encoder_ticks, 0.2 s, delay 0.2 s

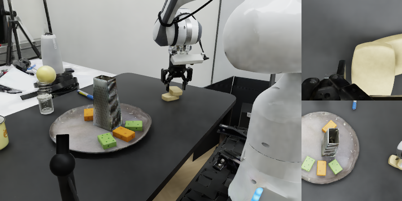R joints -46 41 2 -101 0 143 -6, 471 -463 41, 1 1 -100, 62 78 1, 76. Camera -17 438 427, 52 -75 -40, -82 -57 1
1522,2519,2067,897,2045,3676,1975,76

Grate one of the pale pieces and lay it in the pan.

1524,2530,2065,908,2034,3679,1978,23
